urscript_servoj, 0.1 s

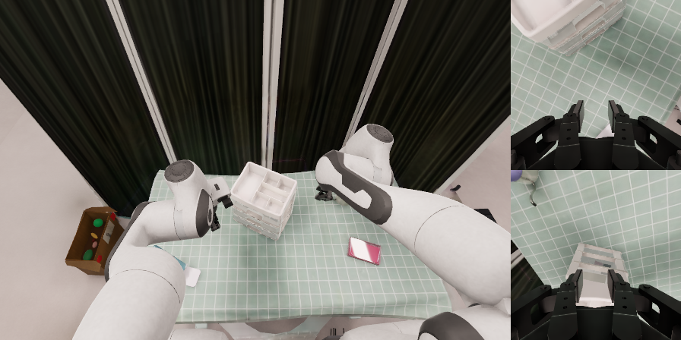R joints 4 -19 1 -142 18 130 57, 458 -165 302, 12 24 -96, -95 30 -4, 30. L joints 0 -33 -6 -158 -12 133 23, 379 196 268, 13 -11 -99, -90 -42 -7, 30. Camera -45 71 1073, 62 -2 -79, -3 -100 0
servoj([0.0683, -0.3343, 0.0257, -2.4760, 0.3116, 2.2618, 0.9939]) # right
rq_move(165) # right
servoj([0.0025, -0.5702, -0.1016, -2.7545, -0.2112, 2.3150, 0.3979]) # left
rq_move(165) # left

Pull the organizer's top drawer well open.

servoj([0.0933, -0.2128, 0.0389, -2.3957, 0.3976, 2.3262, 1.0460]) # right
rq_move(164) # right
servoj([-0.0128, -0.5085, -0.1378, -2.7803, -0.2775, 2.4293, 0.2968]) # left
rq_move(164) # left
